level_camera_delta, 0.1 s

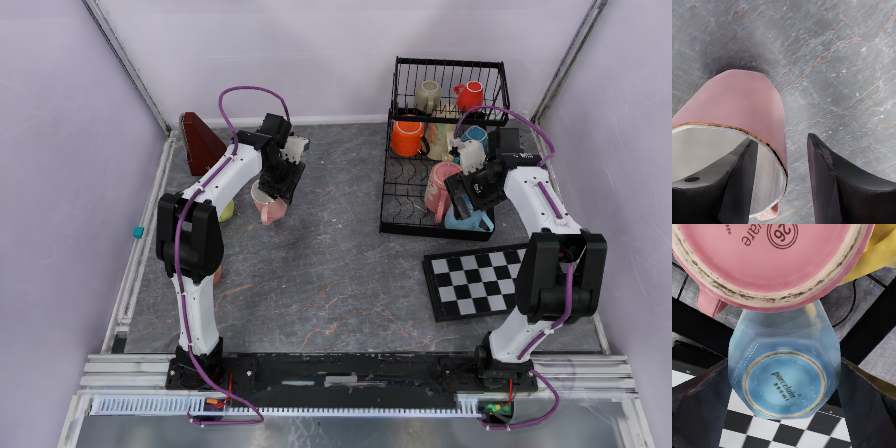R 283 849 518, -20 90 39, 90 1 44, 76. L -178 873 577, 13 95 28, 90 0 -44, 37. Camera 965, -4 87 49, 100 5 0

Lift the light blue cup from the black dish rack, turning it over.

R500500500500500500458 L501499496498500499500
